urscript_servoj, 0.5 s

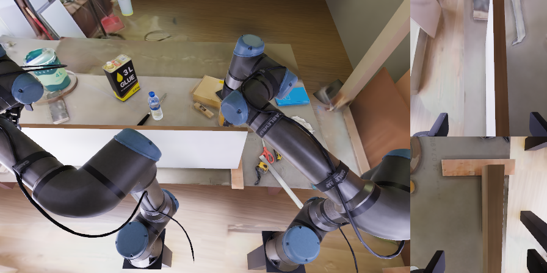R joints -43 -86 -83 -94 95 137, 414 -27 417, 0 11 -99, -100 0 0, 88. L joints -33 -91 -82 -82 100 -32, 374 732 421, 0 33 -94, 100 1 0, 87. Camera -119 47 1057, 56 0 -83, 2 -100 1
servoj([-0.7590, -1.5060, -1.4526, -1.6466, 1.6509, 2.3899]) # right
rq_move(0) # right
servoj([-0.5685, -1.5953, -1.4239, -1.4372, 1.7501, -0.5561]) # left
rq_move(1) # left

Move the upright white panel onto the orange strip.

servoj([-0.8468, -1.4776, -1.4434, -1.7652, 1.5791, 2.2958]) # right
servoj([-0.5697, -1.5972, -1.4238, -1.4391, 1.7490, -0.5561]) # left
rq_move(0) # left
